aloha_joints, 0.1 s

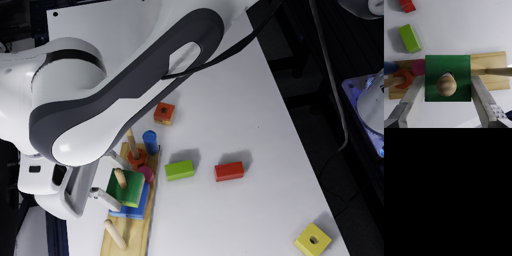R joints -5 45 11 -74 4 99 -108, 643 79 108, -36 15 -92, 41 91 -1, 59. Camera 575 371 815, -12 -47 -87, -97 24 0
[-0.082, 0.786, 0.193, -1.299, 0.066, 1.732, -1.882, 0.75]

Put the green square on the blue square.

[-0.078, 0.835, 0.191, -1.274, 0.052, 1.753, -1.903, 0.24]
